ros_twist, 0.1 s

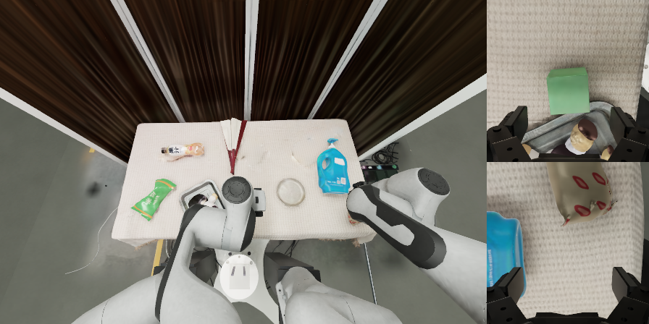R 309 -458 138, 0 -1 -100, -100 4 0, 76. L 285 -5 120, 0 0 -100, -100 -4 0, 72. Camera 182 -19 861, 38 0 -92, 2 -100 1

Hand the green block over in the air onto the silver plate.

right_twist: {linear: {x: 0.000, y: 0.000, z: 0.000}, angular: {x: 0.00, y: 0.00, z: 0.00}}
right_gripper: {position: 0.076}
left_twist: {linear: {x: 0.005, y: 0.006, z: -0.120}, angular: {x: 0.01, y: -0.02, z: 0.32}}
left_gripper: {position: 0.072}
